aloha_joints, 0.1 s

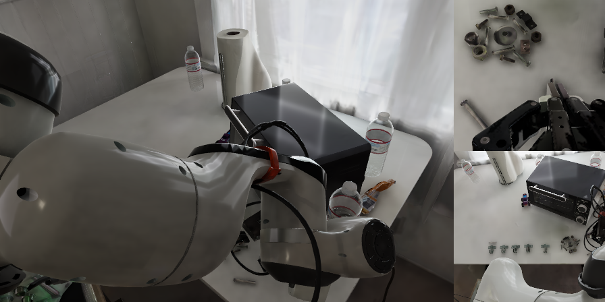R joints -84 55 48 -113 -13 124 55, 440 -203 15, -6 64 -77, 100 9 0, 5. Camera 190 -541 647, 35 70 -62, 86 -51 -9
[-1.473, 0.960, 0.843, -1.967, -0.233, 2.156, 0.965, 0.06]

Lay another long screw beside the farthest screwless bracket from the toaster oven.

[-1.465, 0.964, 0.843, -1.958, -0.235, 2.149, 0.963, 0.00]
